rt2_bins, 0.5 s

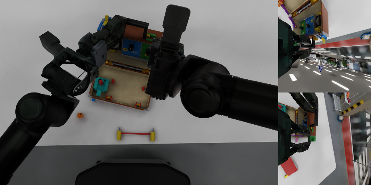R 570 -91 178, 59 -15 -79, -22 -98 2, 27. L 622 37 193, 76 -55 -34, 36 -8 93, 18. Camera 303 -1 843, 17 -1 -98, 2 -100 2

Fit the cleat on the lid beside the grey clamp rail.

0 129 140 124 128 130 130 255 128 128 128 128 128 128 255
